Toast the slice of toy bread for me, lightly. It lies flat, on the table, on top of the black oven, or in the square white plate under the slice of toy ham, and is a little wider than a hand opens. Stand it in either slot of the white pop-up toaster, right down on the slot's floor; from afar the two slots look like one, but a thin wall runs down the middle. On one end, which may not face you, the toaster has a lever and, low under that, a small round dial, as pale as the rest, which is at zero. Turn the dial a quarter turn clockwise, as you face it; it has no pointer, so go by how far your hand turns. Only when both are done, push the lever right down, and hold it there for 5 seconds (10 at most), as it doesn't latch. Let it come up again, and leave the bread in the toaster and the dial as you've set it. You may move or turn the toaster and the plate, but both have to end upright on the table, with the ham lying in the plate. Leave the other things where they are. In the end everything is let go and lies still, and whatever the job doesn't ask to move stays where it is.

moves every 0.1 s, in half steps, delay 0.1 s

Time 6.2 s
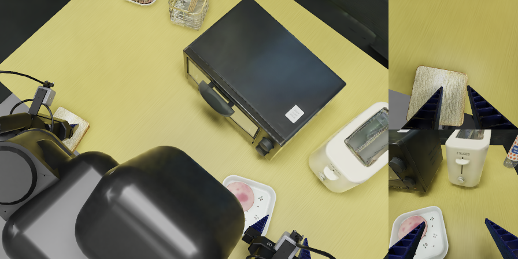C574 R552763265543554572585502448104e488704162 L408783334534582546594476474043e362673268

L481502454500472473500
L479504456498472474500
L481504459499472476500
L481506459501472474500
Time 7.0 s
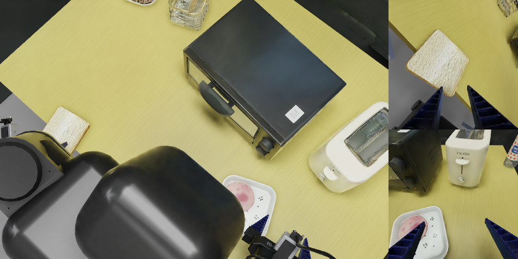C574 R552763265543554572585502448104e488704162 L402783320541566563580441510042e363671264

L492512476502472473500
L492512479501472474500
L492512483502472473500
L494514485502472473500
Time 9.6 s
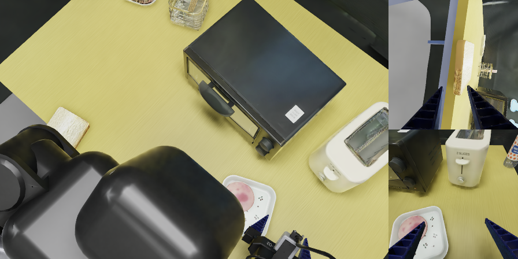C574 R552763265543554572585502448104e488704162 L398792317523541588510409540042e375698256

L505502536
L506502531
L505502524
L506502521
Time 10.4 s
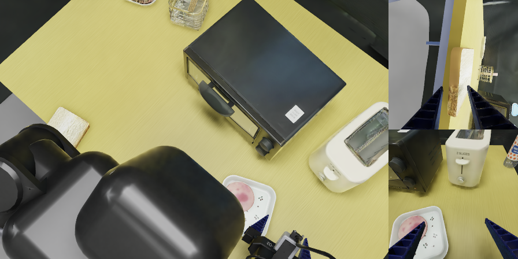C574 R552763265543554572585502448104e488704162 L400794325523541588510409539042e374700259

L502500509
L503500510
L504500512
L502500509
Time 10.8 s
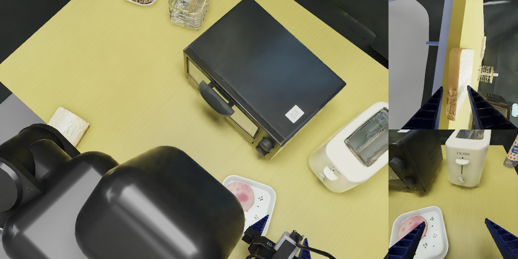C574 R552763265543554572585502448104e488704162 L400794327523541588510409539042e374700260

L498500504
hold
hold
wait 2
L498498501500500500460
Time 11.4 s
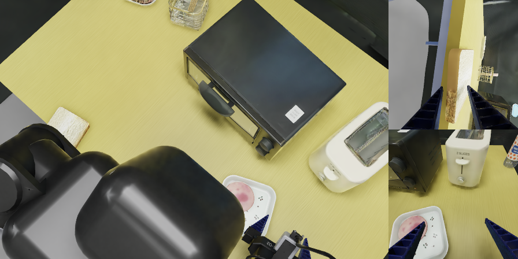C574 R552763265543554572585502448104e488704162 L400794327523541588510409539042e374700260

L501498502500500500460
L500496500500500500472
L498498497498500501474
L498488497498500501475
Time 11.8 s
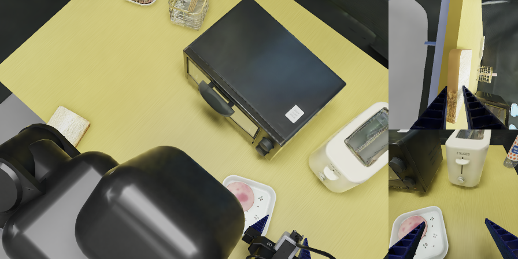C574 R552763265543554572585502448104e488704162 L401793328524540589510408538026e374699260

L498480497498498501475
L504462502
L509450508497500500478
L510454510497500500481
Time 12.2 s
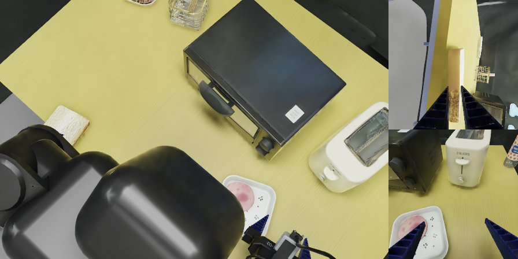C574 R552763265543554572585502448104e488704162 L401785329523540589510408539017e372694258

L512466509498500501485
L509480506500500500486
L502492503502500499486
L499498498500500500486
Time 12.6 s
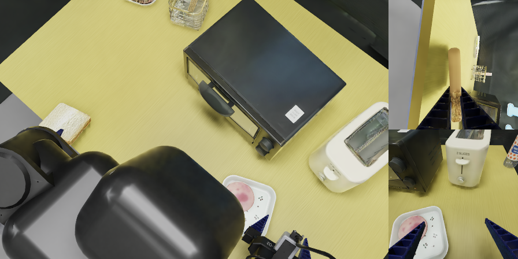C574 R552763265543554572585502448104e488704162 L403782330523541588510409539015e370689257

hold
hold
hold
hold
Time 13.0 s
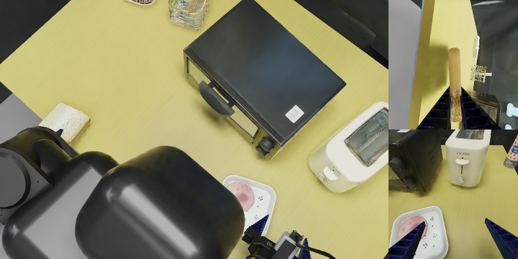C574 R552763265543554572585502448104e489704161 L403781330523541588510409539015e370689257

R498494504502496503460 L514492499501504494490
R496486508506492508460 L529486498502506489490
R496476515508486511460 L549474495504510482490
R496470521510482513469 L565466496505512476490
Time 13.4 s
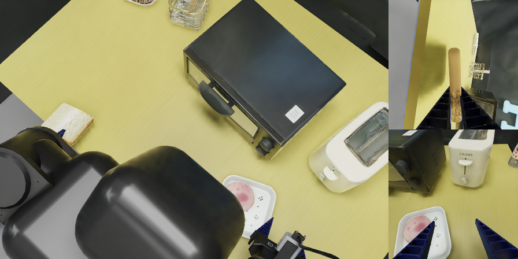C574 R551761267535554576588509453059e497702158 L408779329529538588506408538015e369689258

R498472517508484511481 L554472499504510479490
R496476515507484512493 L554472499504510479490
R493476518504482515500 L563468497505514476490
R498478517502484513500 L559470498504512479490
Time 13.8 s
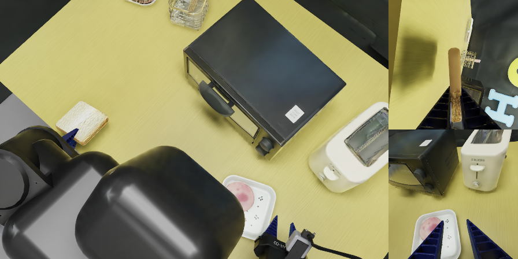C574 R549756270520553582591521464041e515698153 L420773329542530586494407536015e368690262

R495478516498484514500 L557470499504512479490
R493478518495484516500 L566466498504512475490
R494478519495486514500 L559468498504512479490
R493478520492486513500 L559468498504512479490
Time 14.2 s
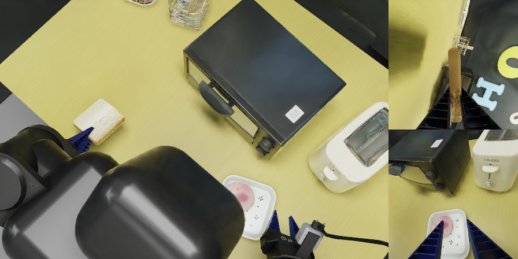C574 R547752274505557582591531473041e533694154 L431767328553521582483408535015e368692265

R488476521489486516500 L563466497505514476490
R493474520490486513500 L562468499503512478490
R489470526487488512500 L559468498504512479490
R487468530483490510500 L566464498505514476490
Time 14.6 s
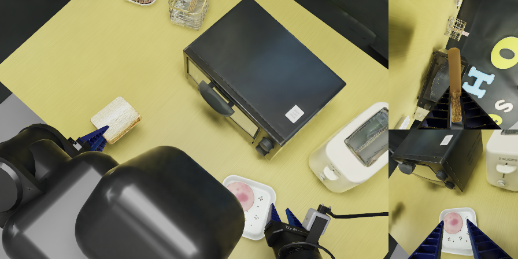C574 R545748277490564576589540478041e548691161 L443761327562511577473410535015e368695269

R487464532484492509500 L562466499504512479490
R479458538486494508500 L562466499504512479490
R477454545484494509500 L563464497503514478490
R475452546486494508500 L562464499503512478490
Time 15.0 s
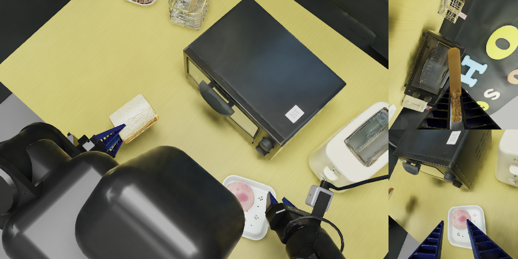C574 R540740284481572567586544476041e562692175 L455754326570499571463414536015e370700273

R478454547489496508500 L562464499503512478490
R472452549490496513500 L566464498503512478490
R473454548488496514500 L563464497503512478490
R475454549485498514500 L565464496503514478490
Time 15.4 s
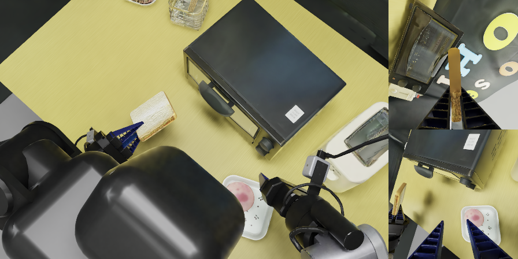C574 R535731293473576559583550474041e571692194 L468748326575488565454420538015e374706278

R473454550485500514500 L566464498503514478490
R472454549486500515500 L565464496503512478490
R469456549485502516500 L565464496503514478490
R470456550484504515500 L566464498503514478490
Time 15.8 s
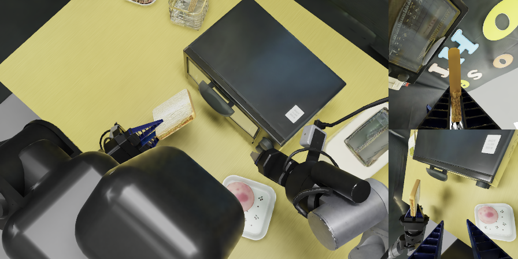C574 R528722303465579551576556467041e575690215 L481741325578475557446427542015e379713282

R470456550485504514500 L566464498502512479490
R471462547487506512500 L562466496503512480490
R475470539487506510500 L553472497502512483490
R479478531489506508500 L542476499502510486490
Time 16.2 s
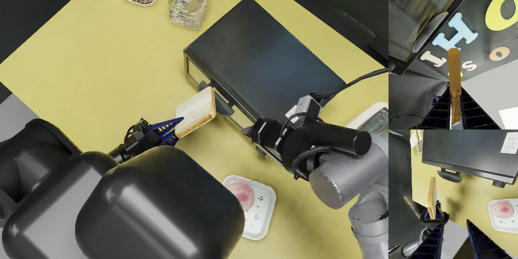C574 R522714312459580544570558459041e575687230 L493734325579464550441434546015e386719287

R482482526492506506500 L533480497502506489490
R486486521494504505500 L529484498501504492490
R490490513 L519488498500504493490
R493492510497502502500 L516492498501504494490
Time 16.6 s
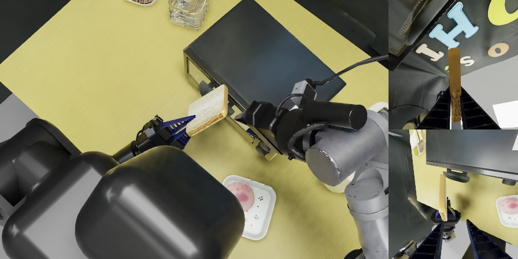C574 R519711316458580542566559454041e573685238 L498731324578459547438438548015e391722289

R492494509495502504500 L514492499501504494490
R492494509 L514490499
R493496508497502502500e502486506 L512492499502502496490
R493496508e502486506 L512492499501502494490
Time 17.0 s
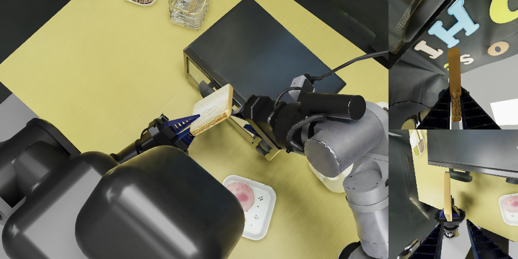C574 R517710317456580540565559452041e572683240 L500730324578457545438439549015e393724291

R497496510498502501500 L512492499
R494494509 L512492499499502496490
R495496506497502502500 L509494498
L507498500
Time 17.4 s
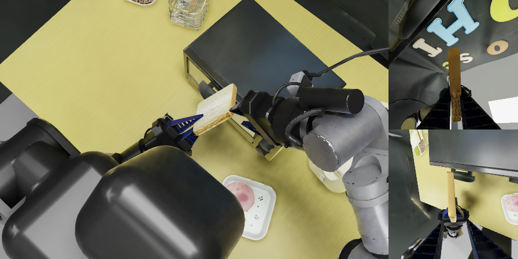C574 R517709319456580540563559450041e572682242 L502729324577455544437441550015e394724291

hold
hold
hold
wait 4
R496510505502498499489
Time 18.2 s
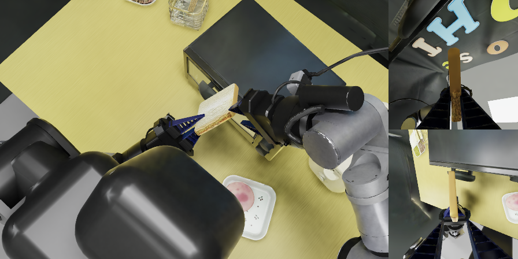C574 R517709319456581539563559450041e572682243 L502729324577455544437441550015e395725291

R491518512502498499489
R488524514500498500494
R490524513
R490520510
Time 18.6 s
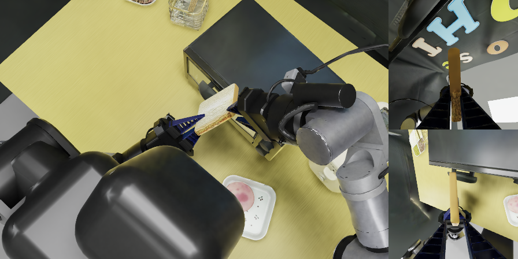C574 R515713322456581539564559451030e571683244 L502729324577455544437441550015e395725291

R492516509
R493514508502500499500
R496510505
R495508504
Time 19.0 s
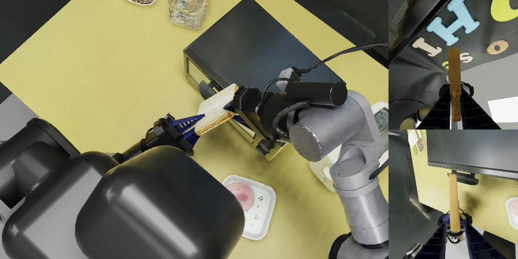C574 R513716323456581540564559451030e570685245 L502729324577455544437441550015e395725291

R495510504
R495512504
R495510504
R497506502
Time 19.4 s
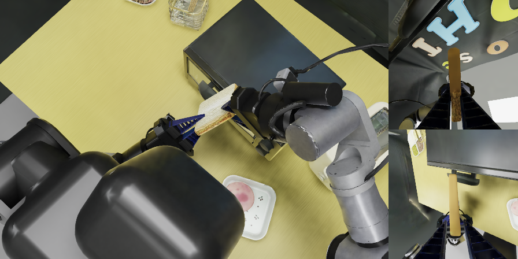C574 R512718324456581540564559451030e569685245 L502729324577455544437441550015e395725291

hold
hold
hold
R500500500500500500470
R500500500500500500470
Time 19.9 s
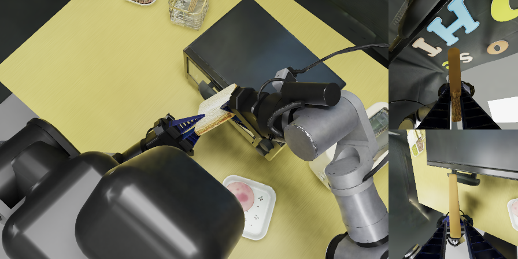C574 R512718324456581540564559451017e569686245 L502729324577455544437441550015e395725291

R500500500500500500483
R500500500500500500486
R500500500500500500486
R500500500500500500486
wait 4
L497500500500500500534
L497500500500500500534
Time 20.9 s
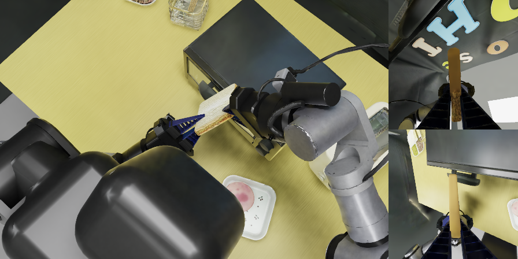C574 R512718324456581540564559451015e569686245 L502729324577455544437441550021e395725291

R507498500500500497490 L483510490500500500527
R512496499 L466520481500500500507
R540490497500506487490 L448526484
R565484496503510480490 L437522490
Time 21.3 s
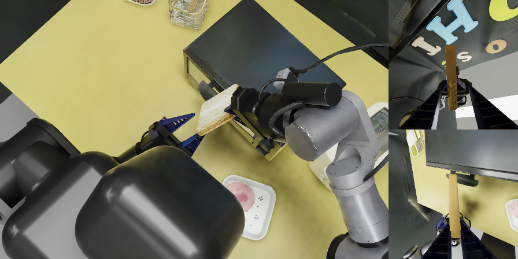C574 R518717323462583541566555450015e570684244 L495731321577454544436441550047e392723290

R555482496504508482490 L448516494
R554486495502508483490 L448506507
R565486496503510480490 L438496521
R575484496503512478490 L430492527
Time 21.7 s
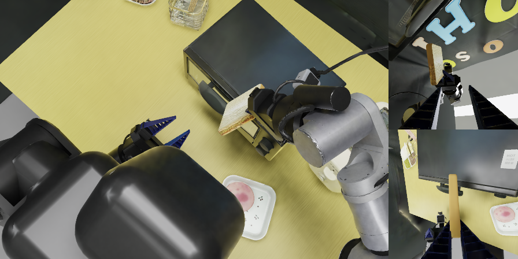C574 R529715323474586544569548446015e573679242 L485732323577454544437441550047e387719291

R548486497502508486490 L455494517
R548490497502508483490 L464496515e479482488
R562492496502510479490 L460494517e478482487
R572492493503510478490 L451494522
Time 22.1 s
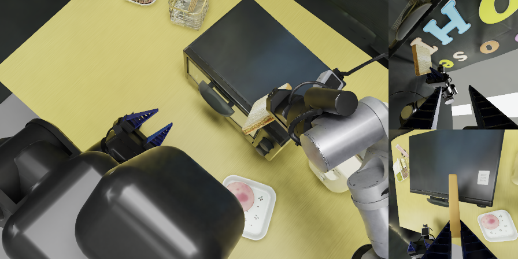C574 R541713322489588546571539442015e575675239 L476731326577454544437441550047e382715291

R545494496502506486490e511474482 L468494511
R546500495502506486490e511474482 L486498505
R563502497503510480490 L494500502
R576504495502512476490 L492500503e498498484
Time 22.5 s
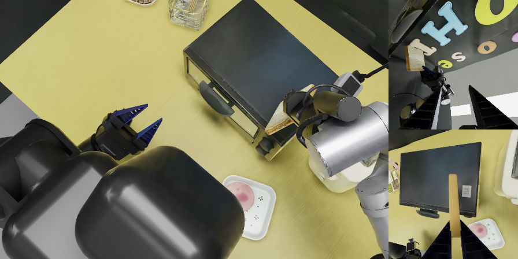C574 R553713321503588548572532438015e577671235 L472730328577454544437441550047e379713291

R542502496502508486490 L495500504e497500480
R545506496502508486490 L497504502
R560512497503508480490
R571516494502510479490
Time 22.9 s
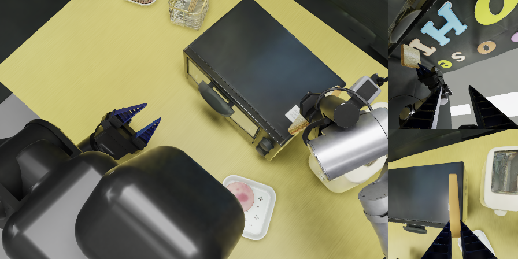C574 R566715321520585549571522433015e578670232 L472730328577454544437441550047e379713289

R544510495500506487490
R545514496502508486490
R562520499503510480490 Le501502482
R568528494500510480490 Le500502480
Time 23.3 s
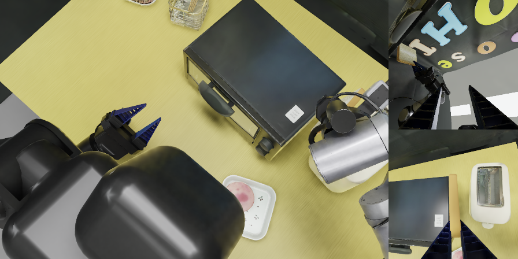C574 R576718321531581549570516430015e579671230 L472730328577454544437441550047e379713288

R545518496500508487490
R546520498500508487490
R554524499502508483490
R555528496502510483490
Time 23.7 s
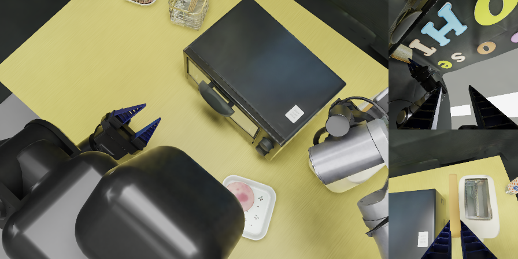C574 R587722321543576548567508426015e579673229 L472730328577454544437441550047e379713286

R546524495500508487490
R526512498500504493490 Le501502482
R519510498500504493490 Le503502480
R521510502501504492490
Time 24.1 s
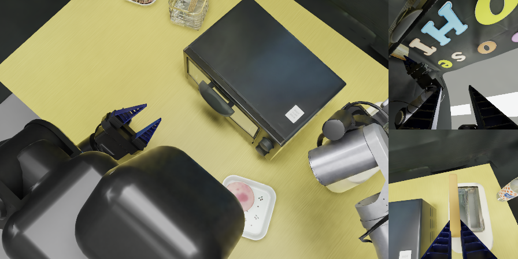C574 R594725320551572547564504424015e579675228 L472730328577454544437441550047e380714285

R522514499501504494490
R519510498500504497490
R516508498500502497490
R513506500500502497490
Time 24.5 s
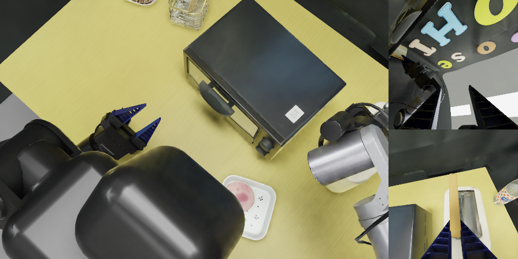C574 R598727320554571546563502422015e578676228 L472730328577454544437441550047e380714284

R512506499499502496490
R510504500
R509504498500502497490 Le502502483
R509504498 Le502502483
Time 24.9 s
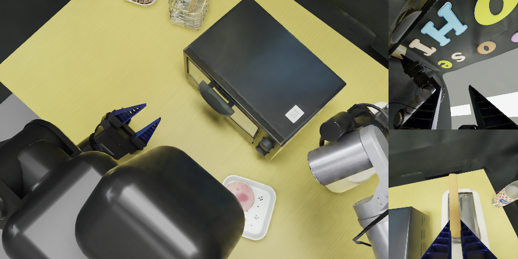C574 R600728320556569545562500422015e578677228 L472730328578454544437441550047e380714284

R506504498
R503502500
hold
hold
